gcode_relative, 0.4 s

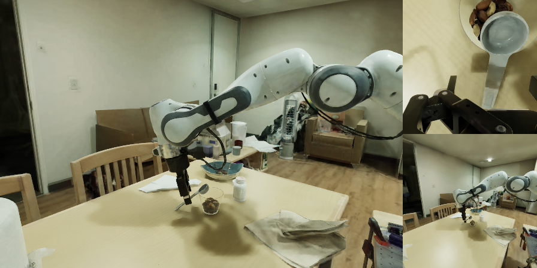R 689 130 49, -22 -16 -96, -59 80 0, 88. Camera 235 757 458, 53 -82 -22, -84 -55 2

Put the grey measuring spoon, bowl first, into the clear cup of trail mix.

G91 G1 X-0.1 Y0.2 Z-9.9 A0.0 B-0.1 C0.1 S87.6
